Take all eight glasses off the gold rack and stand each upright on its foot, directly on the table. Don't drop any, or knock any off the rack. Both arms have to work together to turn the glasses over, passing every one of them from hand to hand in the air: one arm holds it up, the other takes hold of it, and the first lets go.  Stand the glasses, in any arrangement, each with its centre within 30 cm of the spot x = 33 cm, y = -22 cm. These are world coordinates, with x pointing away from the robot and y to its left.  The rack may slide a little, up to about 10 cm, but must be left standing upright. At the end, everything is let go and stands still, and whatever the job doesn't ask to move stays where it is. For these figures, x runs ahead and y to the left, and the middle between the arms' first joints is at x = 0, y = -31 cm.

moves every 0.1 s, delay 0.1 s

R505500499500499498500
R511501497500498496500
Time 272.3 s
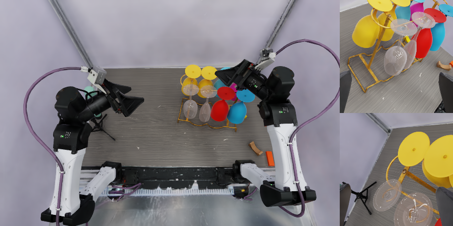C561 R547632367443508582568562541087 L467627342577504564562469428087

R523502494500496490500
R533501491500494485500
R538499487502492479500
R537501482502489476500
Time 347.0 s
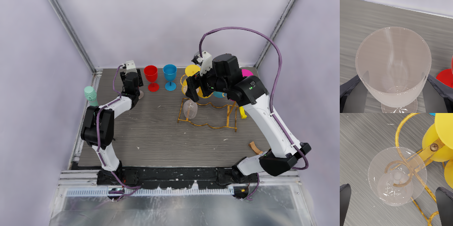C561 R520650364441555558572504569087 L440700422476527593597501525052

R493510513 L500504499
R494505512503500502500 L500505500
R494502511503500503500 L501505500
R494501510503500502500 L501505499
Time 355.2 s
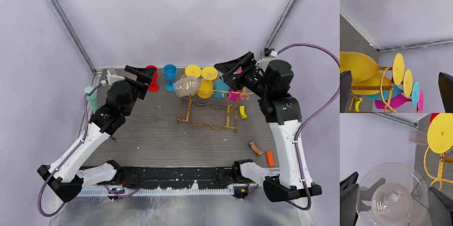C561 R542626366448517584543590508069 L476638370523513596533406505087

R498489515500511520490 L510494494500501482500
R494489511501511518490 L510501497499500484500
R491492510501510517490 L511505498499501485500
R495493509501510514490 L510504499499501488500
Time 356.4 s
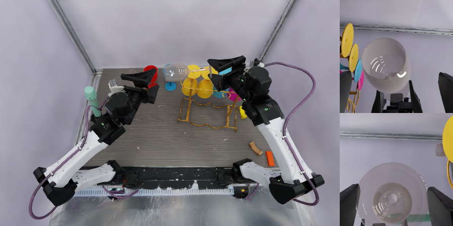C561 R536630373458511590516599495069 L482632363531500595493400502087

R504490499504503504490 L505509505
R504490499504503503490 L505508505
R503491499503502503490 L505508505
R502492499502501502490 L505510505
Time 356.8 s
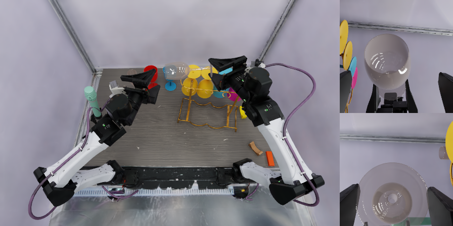C561 R537629373460508591514599497069 L482631362532498595488401502087

R500496500 L505510506
L505510505
L504508505
L504507504
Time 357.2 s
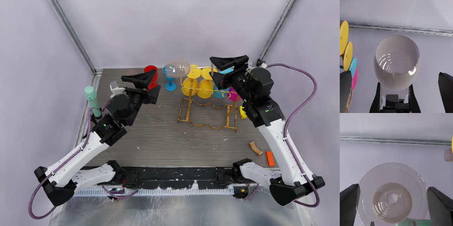C561 R537627373461507592513599498069 L482632363531498595488401502087

L502504503
L501502501
hold
hold
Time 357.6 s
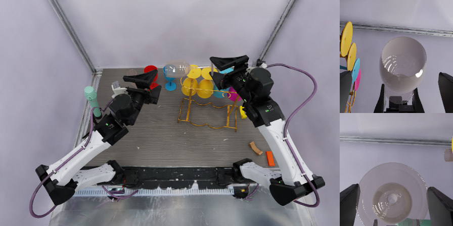C561 R537627373461507592513599498069 L483634364531499595489401502087

hold
L504498500500498501500
L508497501501495502500
L522493499501496503500
L531487498501496503500
L527481498502496502500
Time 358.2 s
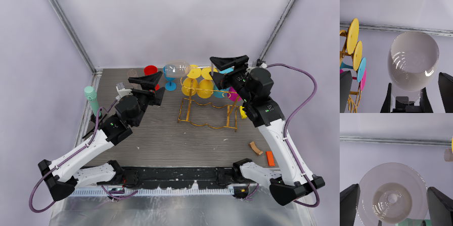C561 R537628373461507592513599498069 L489636363531501595492400504087

L527476501503498500500
L524478505503498500500
L520480506503499499500
L519484510
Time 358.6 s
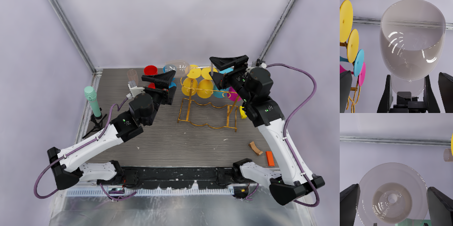C561 R537628373461507592513599498069 L500634363531502595495400503087

L515486512502501499500
L512484514502501498500
L507484514502501498500
L503486513
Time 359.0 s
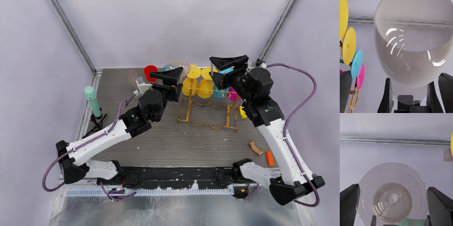C561 R537628373461507592513599498069 L506634366531502595495400503087

L499487513
L499488513
R500498499 L499489511
R500497499 L498489511
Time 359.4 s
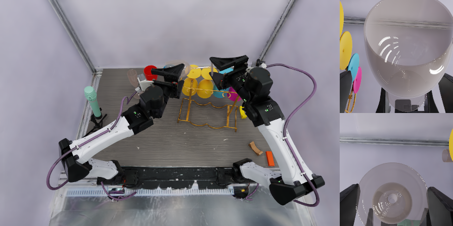C561 R537628374461508592513599497069 L507633370531501595495400503087

R500497499 L498490511501500500500
R500497499 L497491510
R500498499 L498491508
L498493505
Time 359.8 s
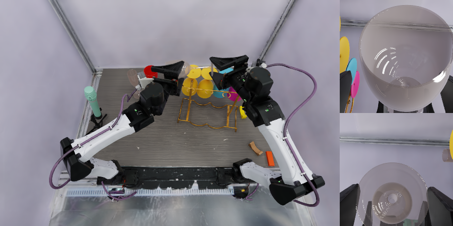C561 R537628373461508592513599497069 L507632372531501595494400502087

L498493504
L498493504
L498493504
L498494503
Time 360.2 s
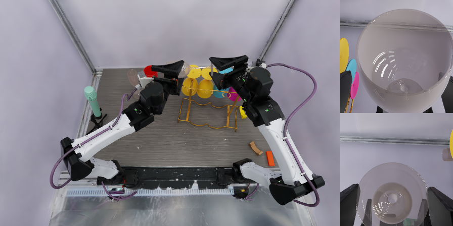C561 R537628373460508591513599497069 L507632373531500595494400502087

L499496500
hold
hold
hold
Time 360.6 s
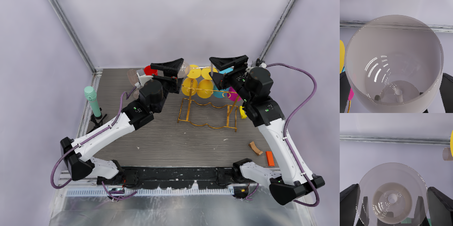C561 R537628373460508591513599497069 L507630373531500595494400502087

hold
hold
L499498500
L499498500
L499498499
L499498500
L499498500
L499498500
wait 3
L499499500500499499468
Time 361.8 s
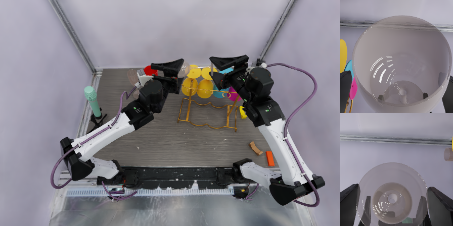C561 R537627373460507591513599498069 L507631373531500595495400502087

L499499500500499499468
L499499500500499499476
L500502500500499500486
L500502500500500500486
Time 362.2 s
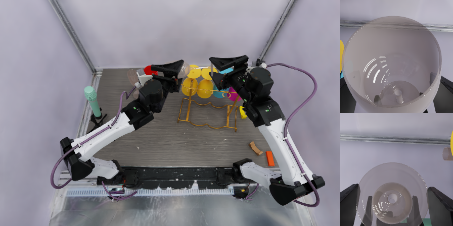C561 R537628373460508591513599498069 L507630373531500595494400502070

L500502500500500500486
L500502499
L500502499
R500500500500501501520 L500502499
R500500500500501501520 L500502499
R500500501500501500517 L500502499
R500505501 L500502500
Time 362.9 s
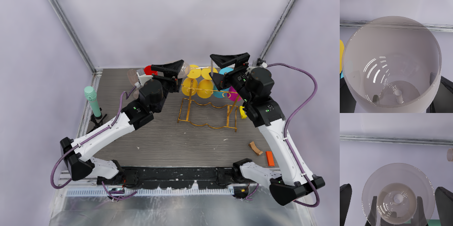C561 R537626373460505592511599499086 L507630373531500595494400502070

R499508501 L500502499
R499508501
R499508501
R503506500 L497501499
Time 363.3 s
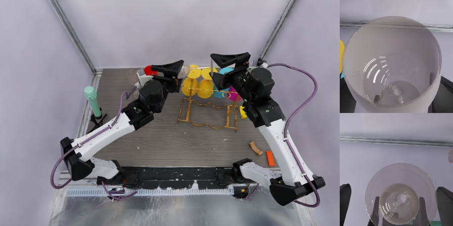C561 R537626373461505592511599499087 L507630373531499595494400501070

R507505499 L494501499499500501490
R515504497499499497500 L484502495500501505490
R522502494501498496500 L474502492500502508490
R526503493503496492500 L463504487501503515490
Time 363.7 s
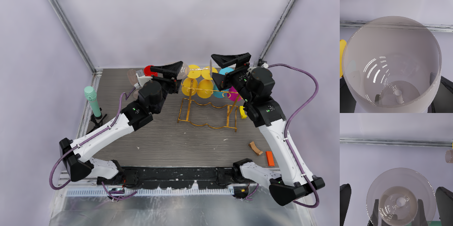C561 R539627373462506592512599498087 L505631373531501595496400502070

R523505492504493488500 L458504482501505519490
R513509493503491487500 L470504484501505517490
R509515496503489483500 L472512483500507520490
R508517497504487480500 L474520485499507524490
